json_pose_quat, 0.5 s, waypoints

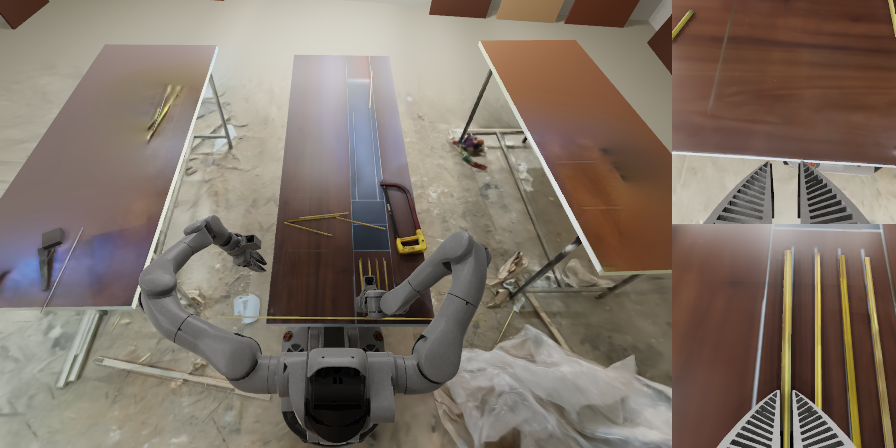R 379 -121 27, 40 3 -92, 5 -100 0, 8. L 508 299 77, 3 -42 -91, -100 -8 1, 25. Camera -179 18 1380, 57 -1 -82, 0 -100 2
{"right": {"position": [0.379, -0.121, 0.027], "rotation": [0.008, -0.979, -0.026, -0.202], "gripper": 0.008}, "left": {"position": [0.508, 0.299, 0.077], "rotation": [0.149, 0.718, -0.662, 0.157], "gripper": 0.025}}

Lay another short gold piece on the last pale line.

{"right": {"position": [0.381, -0.121, 0.022], "rotation": [0.007, -0.978, -0.024, -0.205], "gripper": 0.000}, "left": {"rotation": [0.149, 0.718, -0.661, 0.157], "gripper": 0.026}}
